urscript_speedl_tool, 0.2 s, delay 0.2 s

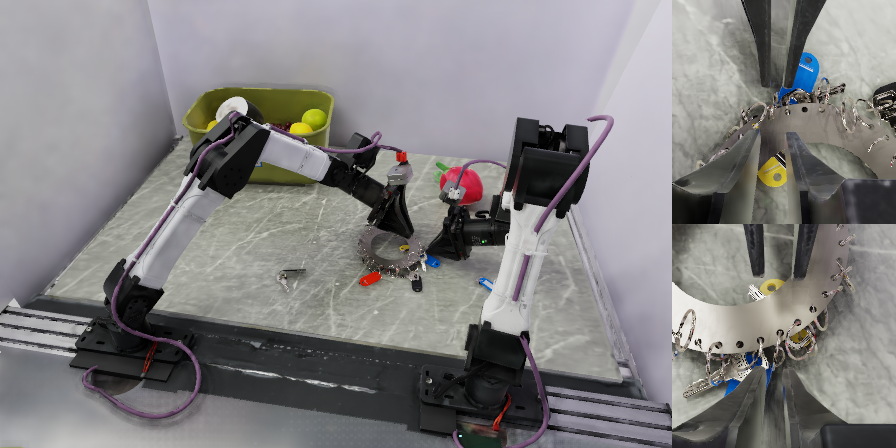R 210 674 762, -83 38 40, 41 -6 91, 10. L 159 647 789, 85 35 -39, -41 -2 -91, 15. Camera 705, 0 62 78, 100 0 0

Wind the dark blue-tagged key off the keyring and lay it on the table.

speedl(in_tool([0.001, 0.002, 0.013, 0.00, 0.00, 0.00]), a=5) # right
rq_move(224) # right
speedl(in_tool([0.000, 0.000, 0.000, 0.00, 0.00, 0.00]), a=5) # left
rq_move(210) # left
